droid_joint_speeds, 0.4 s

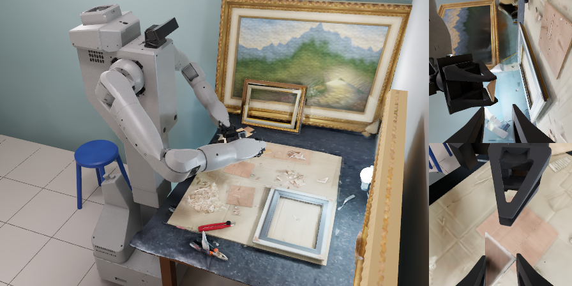R joints -62 -29 86 84 -23 0 72, 467 85 143, -51 51 -69, 71 71 0, 29. L joints -4 58 -39 -106 -65 -16 -27, 431 134 129, 51 -86 -3, 10 9 -99, 26. Camera 894 -1448 1301, -28 77 -56, 94 34 0

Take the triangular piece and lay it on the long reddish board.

[0.00, 0.00, 0.00, 0.00, 0.00, 0.00, 0.00, 0.74, 0.08, -0.14, -0.03, 0.02, -0.01, 0.03, 0.13, 0.69]
